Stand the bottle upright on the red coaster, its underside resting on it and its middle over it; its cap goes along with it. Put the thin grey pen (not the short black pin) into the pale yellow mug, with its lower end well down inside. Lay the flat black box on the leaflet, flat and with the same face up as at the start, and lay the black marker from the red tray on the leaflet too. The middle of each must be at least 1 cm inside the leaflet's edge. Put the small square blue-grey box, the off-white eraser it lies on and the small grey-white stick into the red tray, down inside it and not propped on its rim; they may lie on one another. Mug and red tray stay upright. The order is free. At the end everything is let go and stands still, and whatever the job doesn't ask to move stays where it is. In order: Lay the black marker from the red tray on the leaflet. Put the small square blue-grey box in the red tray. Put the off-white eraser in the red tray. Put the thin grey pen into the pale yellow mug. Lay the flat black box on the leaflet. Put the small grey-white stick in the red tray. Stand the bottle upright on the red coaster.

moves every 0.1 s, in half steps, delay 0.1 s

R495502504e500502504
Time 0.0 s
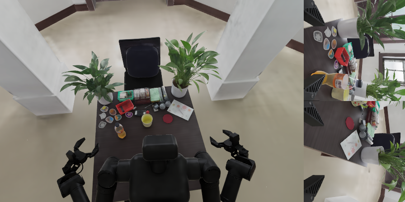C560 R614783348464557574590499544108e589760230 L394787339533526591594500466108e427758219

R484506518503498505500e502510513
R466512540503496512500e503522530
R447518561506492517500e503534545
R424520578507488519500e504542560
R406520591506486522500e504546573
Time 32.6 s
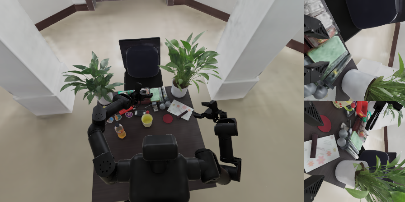C560 R584779399445558561575500567108e613765279 L494799446545564562586488450057e422725340

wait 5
L502502504499496498500e503502501
L508504507497490499500e511504504
L519508511496480497500e523510507
L527516511494472496500e533514509
L529524506488468499500e543518511
L530532499485464501500e549520510
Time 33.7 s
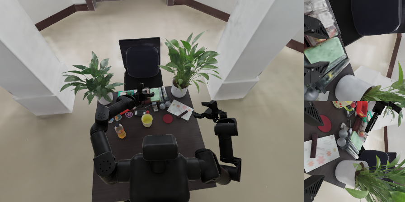C560 R584779399445558561575500567108e613765279 L497801449535566566593485466057e426727341

L529538486480462500500e553520508
L528546469477462502500e552520507
L525546459476464505500e551520505
L525546450474468506500e547518502
L522540448476474505500e540516501
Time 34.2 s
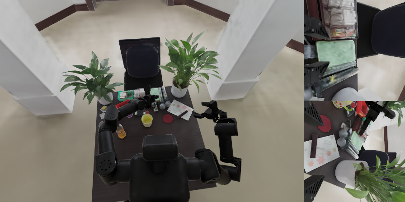C560 R584779399445558561575500567108e613765279 L504813441508581558599487505057e439731343

L514530456482482504500e529512500
L509518472488490503500e517508499
L506508488496496500500e509504500
L504504498
hold
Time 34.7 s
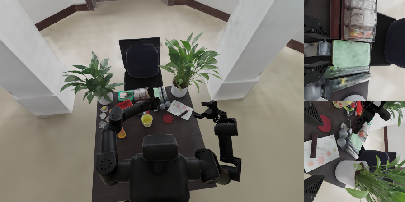C560 R584779399445558561575500567108e613765279 L506817434502586551598490515057e444733343

hold
hold
L501512502503500501496
L499522503507502501500
L498534501512506501500
L498542501512506503500
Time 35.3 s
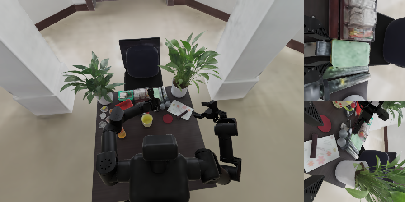C560 R584779399445558561575500567108e613765279 L506819435502584554599489513055e444735342

L497546499512506503500
L500542500512506501500
L497530499507502501500
L497516499503500501475
L502504499500502500475
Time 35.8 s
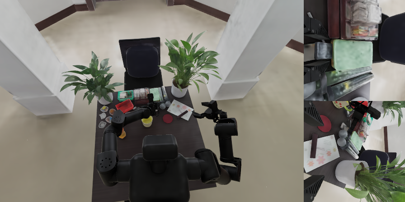C560 R584779399445558561575500567108e613765279 L506827436504579562599489508050e445740340

L498500501501500502480
L498500501501500502488
L500500500500500500488
L500500500500500500488
L500476500
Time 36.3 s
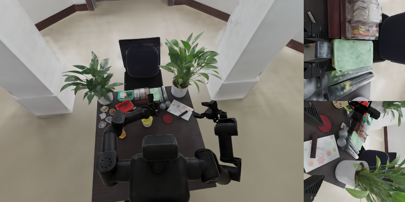C560 R584779399445558561575500567108e613765279 L506827436503579562599489508042e445740340

L500452500
L504458503
L504482503
hold
hold
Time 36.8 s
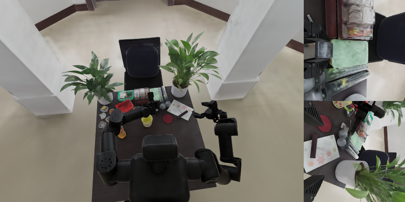C560 R584779399445558561575500567108e613765279 L506822436503578562599490508042e440737341

hold
L481496498497498499490e484498499
L436482491490492498490e442490494
L382452485485484496490e395482483
L351414484487482495490e366472470
L352386482494486496490e364466456
L374384482499490498490e385466453
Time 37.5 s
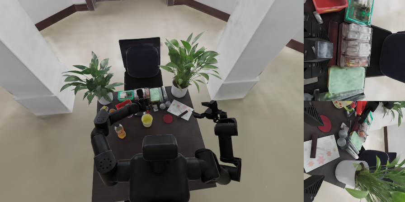C560 R584779399445558561575500567108e613765279 L475809431497585553597491521042e421734336

L422416486502494499490e428476465
L473458495e471490485
L503488496
L504498498
hold
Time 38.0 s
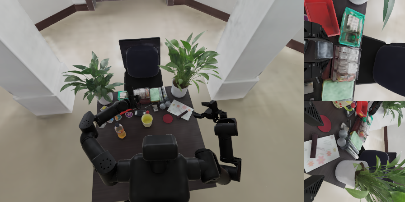C560 R584779399445558561575500567108e613765279 L466798429496584554597490523042e407730330

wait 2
L452524496496490500490e485506487
L358570485487470500490e461514463
L323584477485464501490e455514457
L393548484492478502490e472508473
L480512496
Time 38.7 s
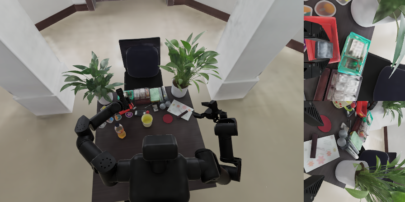C560 R584779399445558561575500567108e613765279 L441809426487588546591493541042e402732325

L507500501
hold
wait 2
L501532502e508508503
L502588499e524526509
L497606493e526530508
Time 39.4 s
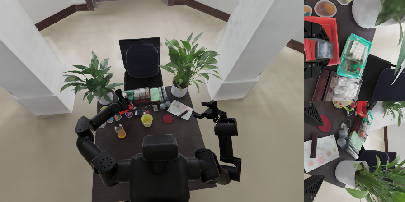C560 R584779399445558561575500567108e613765279 L443816427488587547591491540042e403733325

L493566490e515518504
L491516500
L495498504
L497498504
L497498504
hold
L498498501500498500514
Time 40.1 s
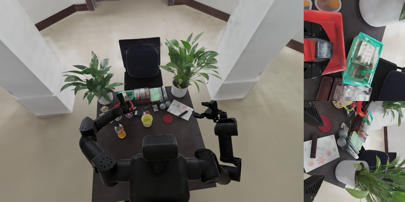C560 R584779399445558561575500567108e613765279 L442824426487588546591492541042e405736326

L498500501500498500511
L500500500500500500509
hold
hold
hold
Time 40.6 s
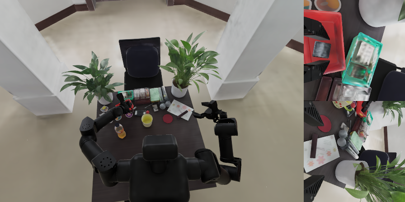C560 R584779399445558561575500567108e613765279 L442824426487588546591492541051e405736326

hold
L500486500
L500472500
L501466502499500498537
L503470501499500498537
L503482501502500499530
L504494500502500499513
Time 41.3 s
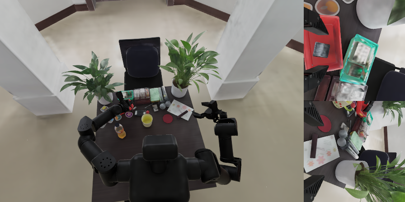C560 R584779399445558561575500567108e613765279 L442818426487588545591492541085e404734326

hold
hold
hold
L504500503500502500500e501500502
L516496515504508500500e506500504
L532488531511516499500e511502510
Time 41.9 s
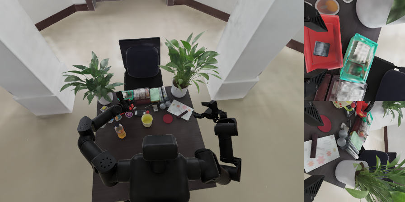C560 R584779399445558561575500567108e613765279 L443818427488588547592491539089e405734327

L550482545517522499500e518502514
L564476556520528500500e524502518
L579474555522536500500e530502521
L592472554522542500500e533502522
L599474546521546503500e538502524
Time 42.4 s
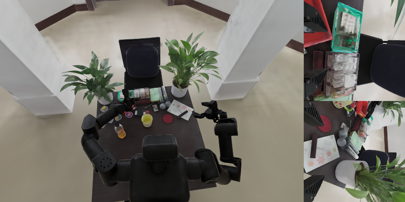C560 R584779399445558561575500567108e613765279 L462812440506577563599486508089e411735331

L608478537520550504500e543502526
L612482527518552505500e546500527
L612490511512554507500e550498525
L605500497510554511500e551498524
L595506486506552513500e550498523
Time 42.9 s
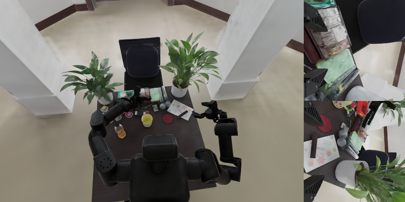C560 R584779399445558561575500567108e613765279 L491809444534569564591494458089e422735337

L581516475501552515500e552496522
L569522468497548517500e553496519
L553524466493544519500e552494517
L540526463492540519500e551494514
L524522467492532519500e545494512
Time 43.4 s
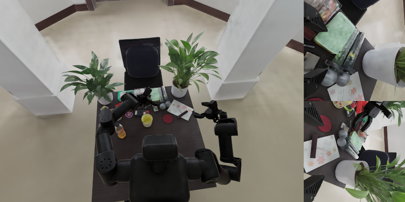C560 R584779399445558561575500567108e613765279 L509815435547577542564503423089e435734341

L513522467489528519500e542494509
L508518470488524517500e539494508
L501512475490518516500e534494506
L496508482493512512500e524496504
L498504487495508509500e517496503
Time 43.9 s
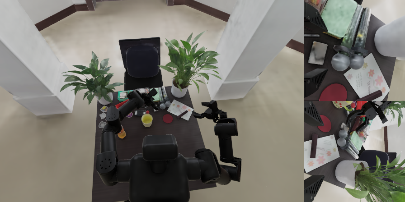C560 R584779399445558561575500567108e613765279 L511819427543586526547504412089e443733343

L497502495496506506500e512496501
Le507498501
L496500502
hold
hold
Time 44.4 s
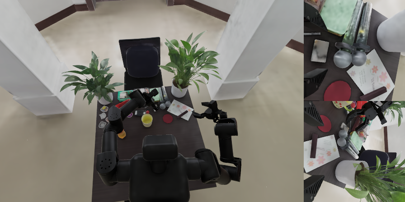C560 R584779399445558561575500567108e613765279 L510819426541588523543503410089e446733343

hold
hold
L502520504e512512497
L502556504e537532489
L500572496e542538487
L494546492e520522491
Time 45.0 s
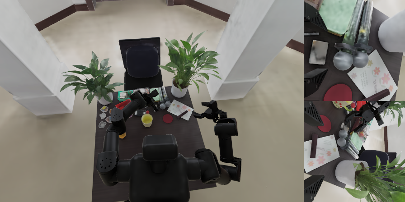C560 R584779399445558561575500567108e613765279 L511828426541588523543504410089e450736342

L495514498
hold
hold
hold
L500504500
L500508500
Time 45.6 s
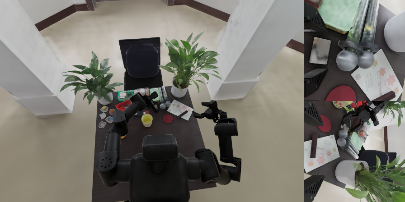C560 R584779399445558561575500567108e613765279 L510829426541588523544503410089e453738341

L500512500
L499512498
L497508499500498500462
L497504499500498500462
L499502498500500500468
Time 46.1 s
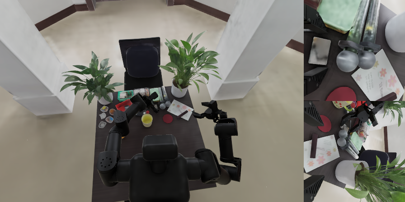C560 R584779399445558561575500567108e613765279 L511831426541588523544503410067e454739341

L499502498500500500484
L500502500500500500486
L500500500500500500486
L500500500500500500486
L494474496
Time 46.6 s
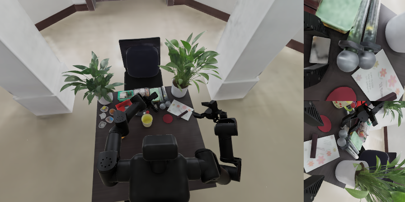C560 R584779399445558561575500567108e613765279 L510831426541588523544503410066e453739341

L488448493
L490436498
L501442497
L504466498
L501484502
